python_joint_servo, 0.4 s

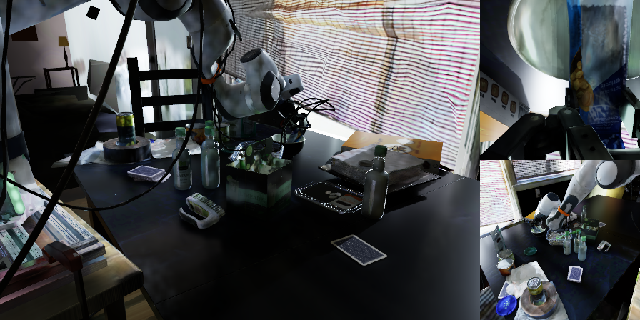R joints -7 66 3 -74 -31 183 28, 870 -26 87, 68 -1 -73, 3 100 1, 36. Camera -100 -738 391, 66 68 -33, 72 -70 0
arm.servo_j([-0.125, 1.146, 0.046, -1.296, -0.537, 3.192, 0.482])
arm.gripper.move(0.036)

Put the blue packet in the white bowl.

arm.servo_j([-0.123, 1.146, 0.043, -1.296, -0.534, 3.192, 0.482])
arm.gripper.move(0.066)
